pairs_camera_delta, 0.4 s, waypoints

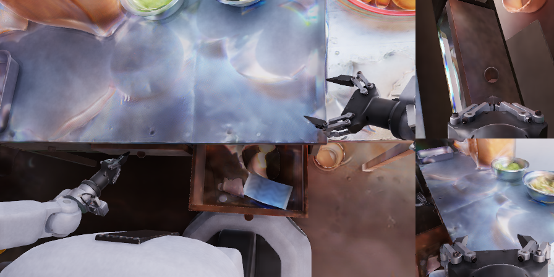R 225 -82 663, -51 -28 81, 54 -84 5, 90. L -271 50 1098, 46 -57 68, -4 75 66, 0. Camera 1059, -25 -22 -94

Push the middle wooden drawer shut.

R: position x=+0 y=+0 z=+0 grip=-1 | L: position x=+0 y=-6 z=-1 rotation rx=+0.3 ry=+0.0 rz=-0.2
